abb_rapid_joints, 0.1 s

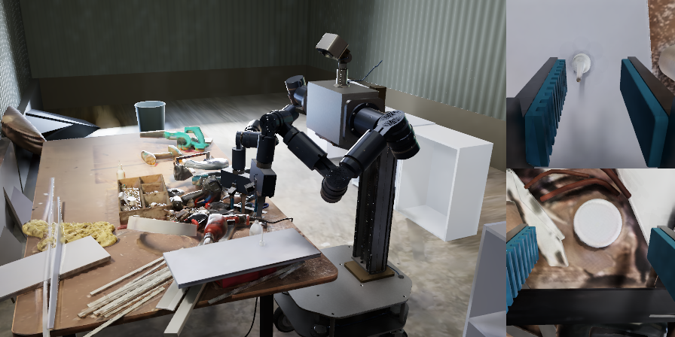R joints 160 -119 18 35 56 -89 -149, 441 -38 45, 5 2 -100, 51 -86 1, 53. L joints -146 -76 136 -95 -49 117 -48, 492 343 209, 12 -2 -99, -10 -99 0, 27. Camera 994 1677 881, -32 -88 -34, -94 34 0
T_ROB_R: MoveAbsJ [160.3,-119.4,18.2,34.6,55.7,-88.5,-149.4], vmax, fine, tool0;
T_ROB_R: g_MoveTo 52.8;
T_ROB_L: MoveAbsJ [-146.4,-75.5,135.7,-94.8,-48.6,117.2,-48.0], vmax, fine, tool0;
T_ROB_L: g_MoveTo 26.7;

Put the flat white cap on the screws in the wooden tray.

T_ROB_R: MoveAbsJ [160.1,-119.0,18.2,35.0,55.7,-88.5,-149.4], vmax, fine, tool0;
T_ROB_R: g_MoveTo 52.2;
T_ROB_L: g_MoveTo 25.2;
